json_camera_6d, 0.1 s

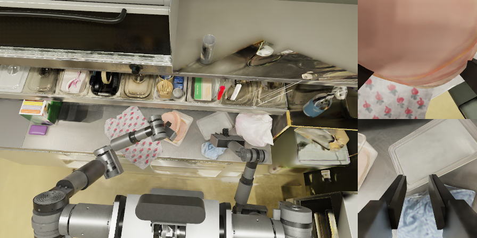R 216 85 1264, -21 -23 95, 97 8 24, 21. L -73 80 1290, 9 27 96, 79 56 -23, 74. Camera 1315, 0 -38 -92
{"right": {"position": [0.216, 0.085, 1.264], "rotation": [0.129, -0.971, -0.202, 0.968, 0.079, 0.237], "gripper": 0.021}, "left": {"position": [-0.073, 0.080, 1.290], "rotation": [0.600, -0.784, 0.159, 0.795, 0.560, -0.234], "gripper": 0.074}}

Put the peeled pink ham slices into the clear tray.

{"right": {"position": [0.216, 0.085, 1.264], "rotation": [0.129, -0.971, -0.202, 0.968, 0.079, 0.237], "gripper": 0.020}, "left": {"position": [-0.049, 0.079, 1.293], "rotation": [0.707, -0.698, 0.115, 0.698, 0.664, -0.268], "gripper": 0.055}}
